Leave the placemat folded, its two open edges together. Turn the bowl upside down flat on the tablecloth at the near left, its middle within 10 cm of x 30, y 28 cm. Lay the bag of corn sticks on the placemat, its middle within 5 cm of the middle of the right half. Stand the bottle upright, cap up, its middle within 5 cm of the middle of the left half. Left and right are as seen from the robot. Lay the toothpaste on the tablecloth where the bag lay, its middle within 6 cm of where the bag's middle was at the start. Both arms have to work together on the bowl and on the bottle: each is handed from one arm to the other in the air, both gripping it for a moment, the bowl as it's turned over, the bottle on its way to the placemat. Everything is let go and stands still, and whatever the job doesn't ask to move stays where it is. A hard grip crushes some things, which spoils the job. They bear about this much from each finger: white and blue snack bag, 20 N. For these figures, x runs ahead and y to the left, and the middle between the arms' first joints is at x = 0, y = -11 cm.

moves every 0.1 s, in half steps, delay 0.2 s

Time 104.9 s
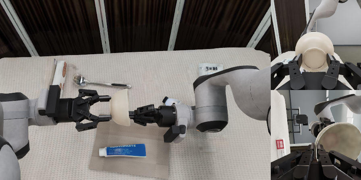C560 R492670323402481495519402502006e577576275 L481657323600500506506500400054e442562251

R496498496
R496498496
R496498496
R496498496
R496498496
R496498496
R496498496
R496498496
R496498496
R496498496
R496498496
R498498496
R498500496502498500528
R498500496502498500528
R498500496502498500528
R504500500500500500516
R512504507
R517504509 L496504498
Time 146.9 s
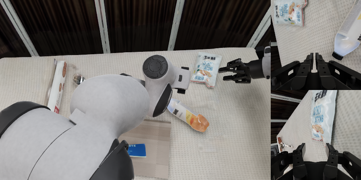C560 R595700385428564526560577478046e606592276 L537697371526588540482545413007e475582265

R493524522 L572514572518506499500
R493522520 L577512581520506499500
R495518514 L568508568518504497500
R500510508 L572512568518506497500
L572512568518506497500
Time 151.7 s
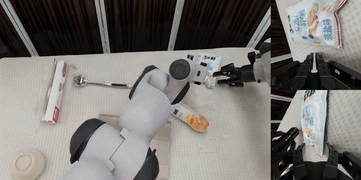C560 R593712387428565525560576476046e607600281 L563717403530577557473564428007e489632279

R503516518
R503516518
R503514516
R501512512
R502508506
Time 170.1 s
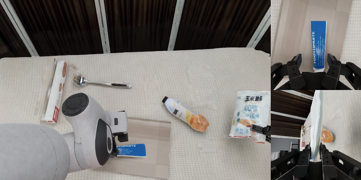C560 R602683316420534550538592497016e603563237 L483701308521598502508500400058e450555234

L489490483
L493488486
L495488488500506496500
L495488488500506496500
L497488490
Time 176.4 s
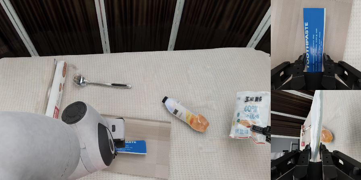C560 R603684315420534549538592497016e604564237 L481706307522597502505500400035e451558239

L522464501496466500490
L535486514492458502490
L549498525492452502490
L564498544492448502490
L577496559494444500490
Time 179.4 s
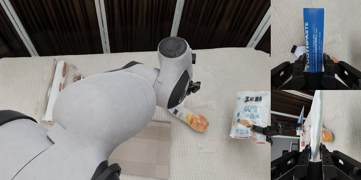C560 R603684315420535549538592497016e604564237 L548685354526595517595478479035e474574257

L573540556500474500490
L577544557500470500490
L583546561500466498490
L571542550500474500490
L575548551500474500490
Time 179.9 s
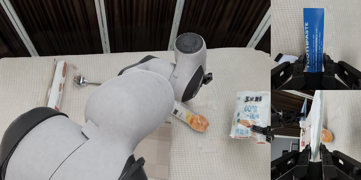C560 R603684315420535549538592497016e604564237 L559687362527594521596474494035e481582262

L579552551500472498490
L587554555500468498490
L574550544502474498490
L578556543502474498490
L582562541504472498490
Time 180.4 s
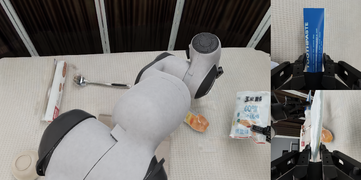C560 R603684315420535549538592497016e604564237 L572691369527593524595469511035e489594265

L580562541504472498490
L574574536504476498490
L566580530504482498490
L551572521504488500490
L535568514504492500490
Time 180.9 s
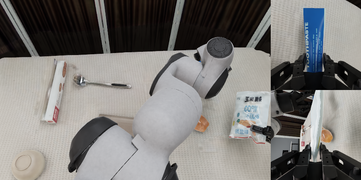C560 R603684315420535549538592497016e604564237 L583698375526592529590466526035e496610268

L526562508504494502490
L518554503
L516548501
L514538499
L514536497
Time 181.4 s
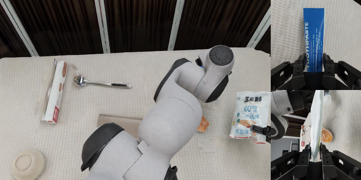C560 R603684315420535549538592497016e604564237 L586707377526592530589465529035e498622270

L512536497
L512540497
L512542497
L512538497
L512536497
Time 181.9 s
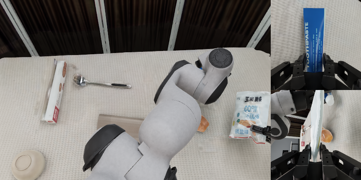C560 R603684315420535549538592497016e604564237 L587710378526592530589465529035e498625270

L512532499
L510528499
L510524499
L510524497
L510522497
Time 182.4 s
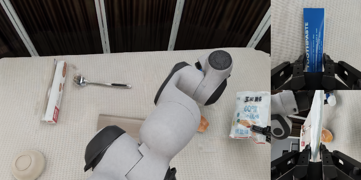C560 R603684315420535549538592497016e604564237 L587712378526592530589465529035e498627271

L510524497
L510522495
L510516495
L508506496
L504498498
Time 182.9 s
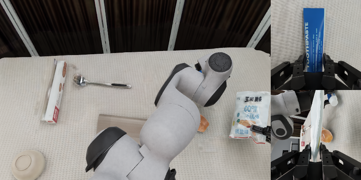C560 R603684315420535549538592497016e604564237 L587715378525592531589465530035e498630270

L498494502
L494494502
L494496502
L496498500
L496498498
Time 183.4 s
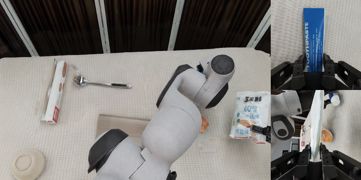C560 R603684315420535549538592497016e604564237 L589715377525591532589465529035e499632270

L498498498
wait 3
L498498496
L500498496
L500500496
L498502496
L498502496
hold
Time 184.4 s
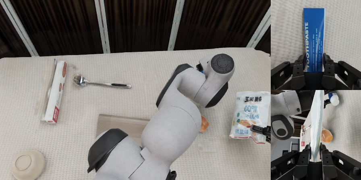C560 R603684315420535549538592497016e604564237 L588715378525592532589466530035e499632270

hold
hold
hold
hold
hold
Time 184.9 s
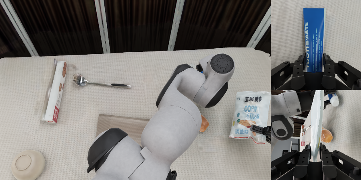C560 R603684315420535549538592497016e604564237 L588715377524592531589466531035e499631270

hold
L502500502502502500522
L502500502502502500522
L502502502502502500522
L500502500500502500516
hold
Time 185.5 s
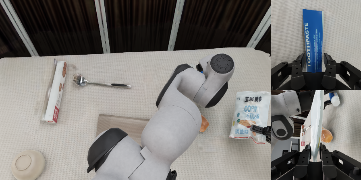C560 R603684315420535549538592497016e604564237 L588715377525592532589466530049e499631270

L500504500
L500504500
L498504500
L498504500
L498504500
L498504500
hold
L500498498
L500494498
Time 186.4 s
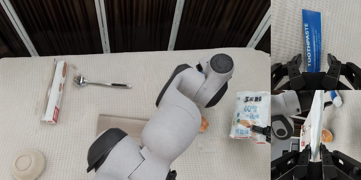C560 R603684315420535549538592497016e604564237 L588715377525592531589466530058e499630270

L491464487500500500527
L483434477500500500527
L470404460496496500527
L459384444492494502514
L448392429482488503500
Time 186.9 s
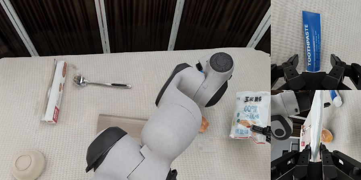C560 R603684315420535549538592497016e604564237 L587712377526591531589465529078e498626270

L437410418474482502500
L427436412466474504500
L421454409462468504500
L438472428470472502500
L438482428470470502500
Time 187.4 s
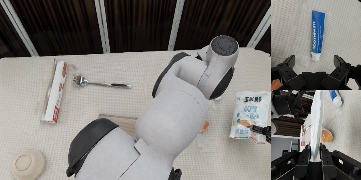C560 R603684315420535549538592497016e604564237 L580694367524595521586470540085e496603265

L436488426466468502500
L447494443474474500500
L443500443472472500500
L441504442470470500500
L449506447472472502500
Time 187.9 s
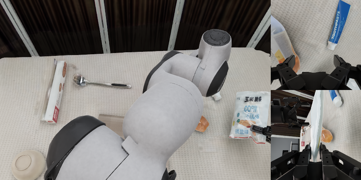C560 R603684315420535549538592497016e604564237 L571692355521598505580480557085e492592261

L453508453476474503500
L460508458480476501500
L464510462482478501500
L468508466484480501500
L472504472486482501500
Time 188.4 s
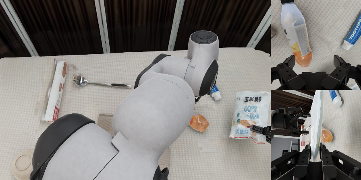C560 R603684315420535549538592497016e604564237 L564695347520598492572491569085e489588261

L475500479488484501500
L477498481490486501500
L479498483490486501500
L479500483490486501500
L481500485492486502500
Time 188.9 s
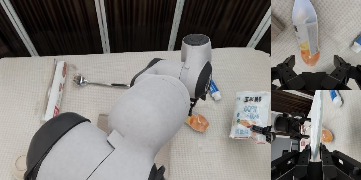C560 R603684315420535549538592497016e604564237 L560697342521597485568496573085e487587261

L483498491494488502500
L486494493496490502500
L488492495498490502500
L490490497498490502500
L490490497498492502500
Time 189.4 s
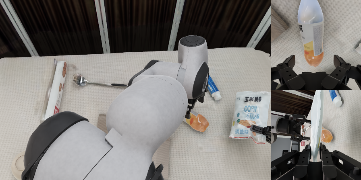C560 R603684315420535549538592497016e604564237 L559699340521596482566499575085e486587261

L492492498498494500500
L494494498
L496498500
hold
hold
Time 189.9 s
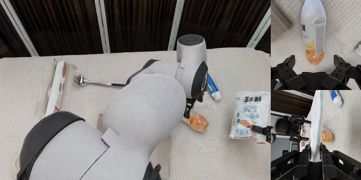C560 R603684315420535549538592497016e603564237 L558697340522596482564500577085e486585261

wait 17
L498512504
L496520506502498500500
L494538508
L494550508
L494566506
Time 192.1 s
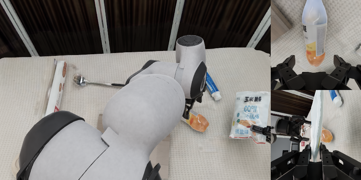C560 R603684315420535549538592497016e603564237 L557699340522596482563500578085e486586261

L498574502
L500576500
L504572500
L504552502
L506532504
